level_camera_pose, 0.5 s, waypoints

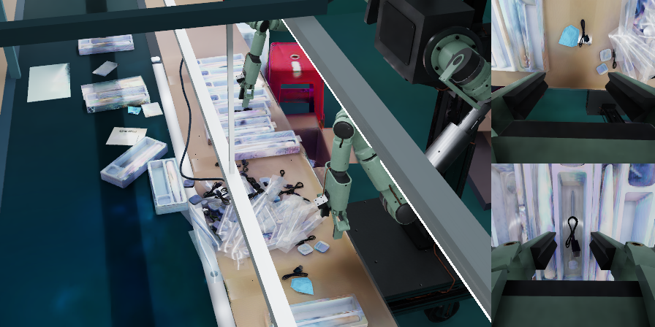R -9 1297 2128, -23 97 -5, -23 -1 97, 48. L 235 1163 1240, -2 100 1, -28 -1 96, 75. Base. Head -15 54. Camera 1363, 0 61 80, 100 0 0
R498824782477597495477499597048 L559791560498600501472499596075 B500500500 E500500

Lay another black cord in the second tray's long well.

R504820762480598491457500591049 E500499
